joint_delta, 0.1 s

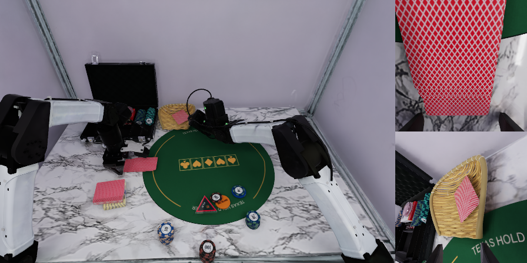R joints 37 146 111 10 3 49, 565 7 78, 77 50 -40, 12 -72 -68, 35. L joints -18 122 89 -56 3 71, 378 269 11, 0 -5 -100, -100 -2 0, 75. Camera -160 -6 637, 76 0 -65, 0 -100 1

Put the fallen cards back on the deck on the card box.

R500500500500500500501 L467523542491512469502
